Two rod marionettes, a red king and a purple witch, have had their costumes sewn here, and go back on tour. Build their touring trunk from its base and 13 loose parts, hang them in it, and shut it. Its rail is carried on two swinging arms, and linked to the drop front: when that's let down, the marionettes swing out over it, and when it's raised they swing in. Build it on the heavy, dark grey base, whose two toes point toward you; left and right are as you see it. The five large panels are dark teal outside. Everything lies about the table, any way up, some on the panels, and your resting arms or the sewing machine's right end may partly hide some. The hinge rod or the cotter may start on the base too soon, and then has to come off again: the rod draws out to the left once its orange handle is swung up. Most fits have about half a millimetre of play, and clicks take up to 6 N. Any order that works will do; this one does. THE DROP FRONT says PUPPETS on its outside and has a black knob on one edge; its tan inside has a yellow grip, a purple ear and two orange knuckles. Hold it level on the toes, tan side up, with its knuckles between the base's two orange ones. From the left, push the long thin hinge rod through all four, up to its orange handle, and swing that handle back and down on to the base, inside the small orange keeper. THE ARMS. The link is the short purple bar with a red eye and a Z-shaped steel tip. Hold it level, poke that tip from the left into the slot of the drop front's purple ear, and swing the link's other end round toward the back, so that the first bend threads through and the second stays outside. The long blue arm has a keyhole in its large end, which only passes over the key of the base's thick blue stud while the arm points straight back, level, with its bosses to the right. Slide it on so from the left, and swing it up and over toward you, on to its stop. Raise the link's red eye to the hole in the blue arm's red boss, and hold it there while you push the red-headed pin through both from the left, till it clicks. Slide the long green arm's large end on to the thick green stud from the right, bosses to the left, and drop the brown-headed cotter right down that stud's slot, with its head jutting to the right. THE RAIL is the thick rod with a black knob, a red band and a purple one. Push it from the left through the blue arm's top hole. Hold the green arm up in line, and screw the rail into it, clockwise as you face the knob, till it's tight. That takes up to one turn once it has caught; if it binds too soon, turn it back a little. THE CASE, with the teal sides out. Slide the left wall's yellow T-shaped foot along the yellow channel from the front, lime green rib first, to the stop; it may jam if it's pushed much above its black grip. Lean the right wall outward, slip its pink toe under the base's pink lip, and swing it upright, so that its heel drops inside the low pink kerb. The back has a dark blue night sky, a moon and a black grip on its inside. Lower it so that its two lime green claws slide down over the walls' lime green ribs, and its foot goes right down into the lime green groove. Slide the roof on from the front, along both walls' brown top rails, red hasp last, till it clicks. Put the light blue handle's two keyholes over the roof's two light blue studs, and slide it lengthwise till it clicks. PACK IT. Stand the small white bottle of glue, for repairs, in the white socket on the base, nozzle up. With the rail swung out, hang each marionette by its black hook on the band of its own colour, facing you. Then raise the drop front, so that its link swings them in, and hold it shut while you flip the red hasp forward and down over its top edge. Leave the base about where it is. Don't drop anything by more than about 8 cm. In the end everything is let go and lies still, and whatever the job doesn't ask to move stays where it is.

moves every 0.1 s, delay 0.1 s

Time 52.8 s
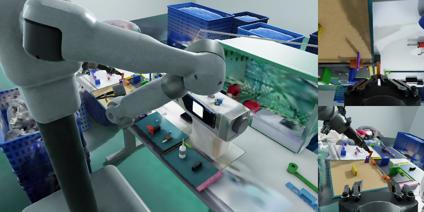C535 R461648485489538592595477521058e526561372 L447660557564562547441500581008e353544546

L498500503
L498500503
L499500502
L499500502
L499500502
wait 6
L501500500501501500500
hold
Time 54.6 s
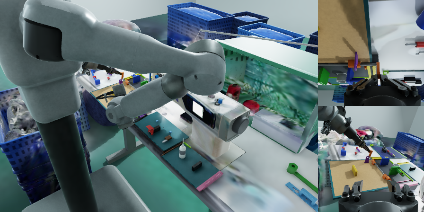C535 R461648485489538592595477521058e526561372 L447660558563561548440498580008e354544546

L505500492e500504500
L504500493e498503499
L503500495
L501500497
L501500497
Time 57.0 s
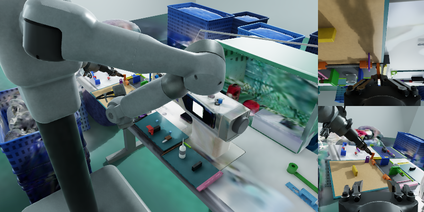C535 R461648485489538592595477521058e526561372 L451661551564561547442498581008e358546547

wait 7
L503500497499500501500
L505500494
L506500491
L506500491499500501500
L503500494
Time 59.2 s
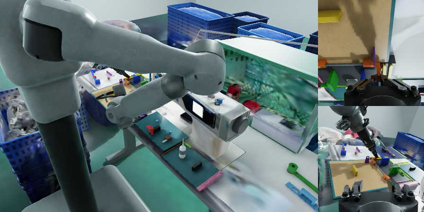C535 R461648485489538592595477521058e526561372 L458664553550578538441499581008e364542548

L504501502
L503501502499501502500
L503502502499500502500
L503503503498500503500
L503503503498500503500
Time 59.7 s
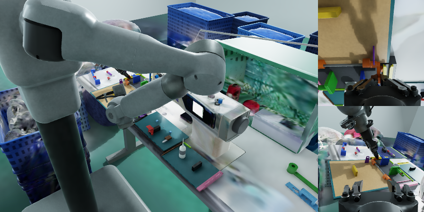C535 R461648485489538592595477521058e526561372 L459666554546581535442499581008e367540549

L502502502
L502500502
L501499502
L501499502
L501499501
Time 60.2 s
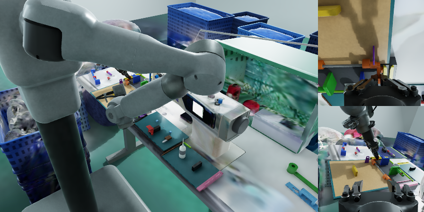C535 R461648485489538592595477521058e526561372 L460667554545583533442499581008e368540549

L501499501
L501499501
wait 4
L500499501500500500514
L500499501500500500506
hold
L498501500
L498501500
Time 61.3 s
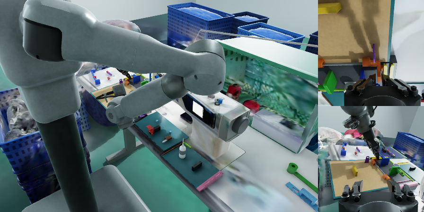C535 R461648485489538592595477521058e526561372 L460666555545583533442499581015e368540549

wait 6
L497494498496499505500
L495488496492497510500
L503488499495498505500
L507496502
L502504501
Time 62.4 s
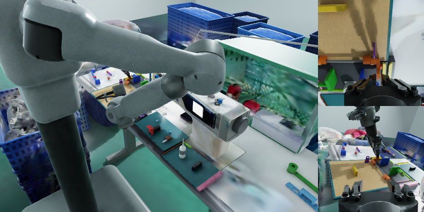C535 R461648485489538592595477521058e526561372 L459663554537589528440499580014e367537549

L502503500
L502501499
L501501498
L501501499
L501501499
hold
L501500499500500500495
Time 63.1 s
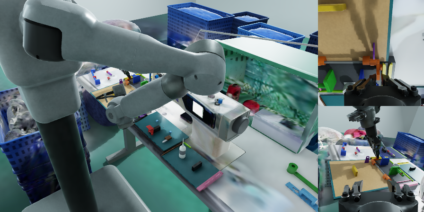C535 R461648485489538592595477521058e526561372 L459665554537589528440499580014e368537549

L501500500500500500495
L500500500500500500493
L500500500500500500494
L500500500500500500495
L500500500500500500495
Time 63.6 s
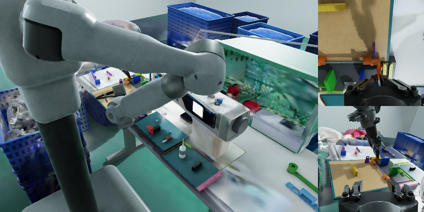C535 R461648485489538592595477521058e526561372 L459665554537589528440499580007e368537549

L500500500500500500495
L500500500500500500504
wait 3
L502500497500500500508
L504500494
L504500495
L504500495
L503499495
L503501498
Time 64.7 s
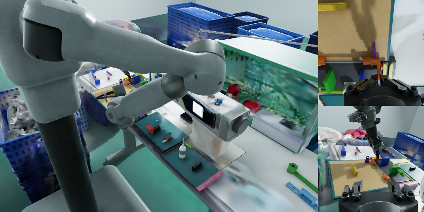C535 R461648485489538592595477521058e526561372 L460665554536588529440498580008e369537549

L502502500
L501502501
L501502501
L501503501
L501505502
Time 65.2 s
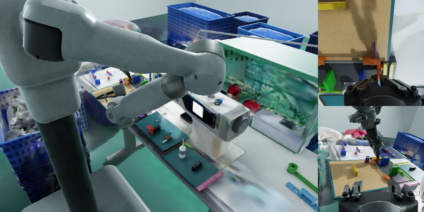C535 R461648485489538592595477521058e526561372 L460665555537588529440499580008e369538549

L501505502
L500503501
hold
hold
hold
L500501500500500500514
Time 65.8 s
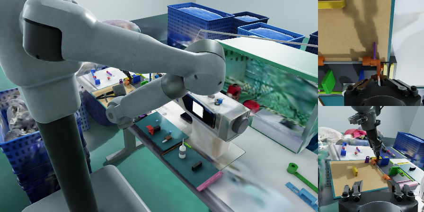C535 R461648485489538592595477521058e526561372 L460667555537588528440499580008e370538549

L500501500500500500505
hold
hold
hold
hold
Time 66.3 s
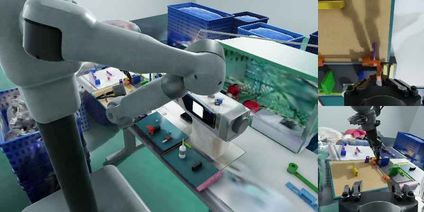C535 R461648485489538592595477521058e526561372 L460667555537588528440499580013e370538549

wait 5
L500499500500500500487
L500499500500500500487
L500500500500500500493
L500500500500500500494
L500500500500500500494
hold
hold
hold
hold
L500500503
L500500505
L500500507
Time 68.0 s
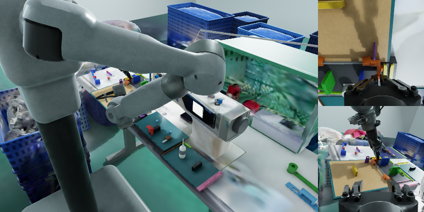C535 R461648485489538592595477521058e526561372 L460667555537589528440500580007e370538549

L500499509
L500499511
L500500513
L500499513
L500499515
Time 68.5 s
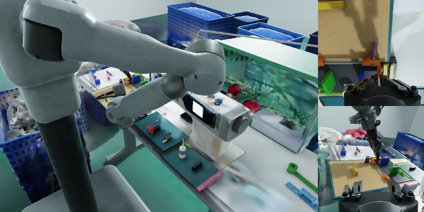C535 R462648485489538592595477521058e526561372 L460667555537589526441501581007e370538549

L500499517
L500499517
L500499519502498500494
L500499521503498500494
L501499521503498499494
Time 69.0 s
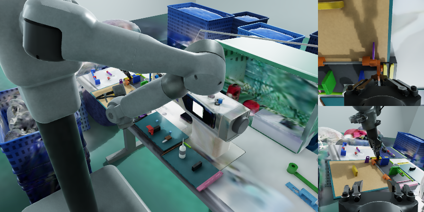C535 R462648485489538592595477521058e526561372 L460667555537590524442502581008e370538549

L500499520503498499493
L500499520503498499493
L500499520504497500493
L500499520504497500493
L500499520504498500493
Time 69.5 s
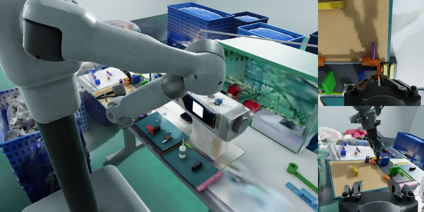C535 R462648485489538592595477521058e526561372 L460667555537590524442502582008e369538549

L500499520503498499493
L500499520503498499493
L500499520504498500493
L500499520504497500493
L500499520504497500493
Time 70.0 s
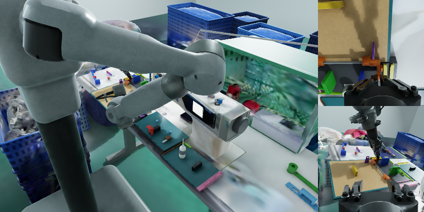C535 R461648485489538592595477521058e526561372 L461667555537590524442502582008e370538549

L499499520503497500493
L499498520503498499493
L499498520504498499493
L499498520504498499493
L500498520504497500493
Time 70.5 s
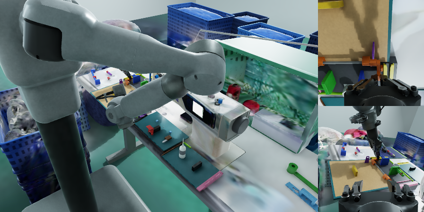C535 R461648485489538592595477521058e526561372 L461667555537590524442502582008e370538549

L499498520504497500493
L499498515504497500514
L499498511504497499506
L498498507503498499500
L499498506
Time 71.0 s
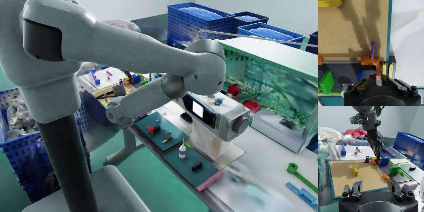C535 R461648485489538592595477521058e526561372 L461667556537589526441501581014e370538549

L499498504
L499499502
L499499499
L499499498
L499500496
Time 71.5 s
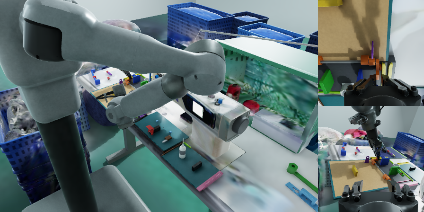C535 R461648485489538592595477521058e526561372 L460667556537588528440500580013e370538549

L499500496
L499501497
hold
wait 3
L496491497
L493482494
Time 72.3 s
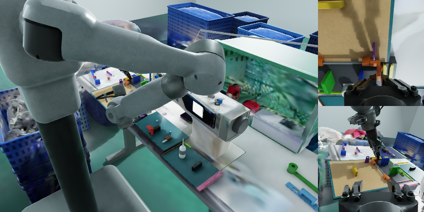C535 R461648485489538592595477521058e526561372 L460667555537588528440500580013e369538549

L491477493
L490477493
L482485503493496501500
L474491514487492501500
L472495524486489500500
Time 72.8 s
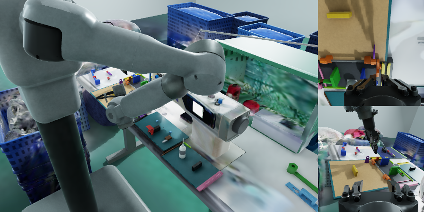C535 R461648485489538592595477521058e526561372 L454658553536590523438504578013e358535547

L474497525485489500500
L477499523485489501500
L480499525486488501500
L484499524487488501500
L485499525487487502500
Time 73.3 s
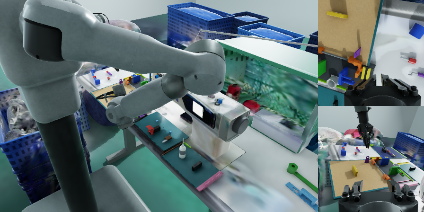C535 R462648485489538592595477521058e526561372 L442658562531595504424523562013e346535544

L487499524488486502500
L488499525489486502500
L489500523489485503500
L488502523490484503500
L489502521492484504500
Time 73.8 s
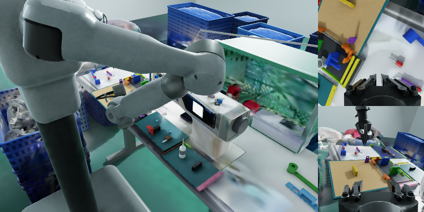C535 R462648485489538592595477521058e526561372 L435658572529595490411530534013e348534544

L488502519493483504500e512495503
L490502517495483504500
L488503518496483505500
L491503515497483505500
L491504513498482505500
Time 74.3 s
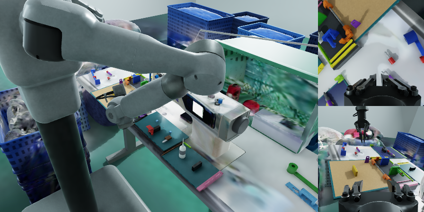C535 R462648485489538592595477521058e526561372 L431659581526596487404526502013e353533546

L490505509498482505500
L491506509499483506500
L492506507500483506500
L494505506500484506500
L496503502500490504500
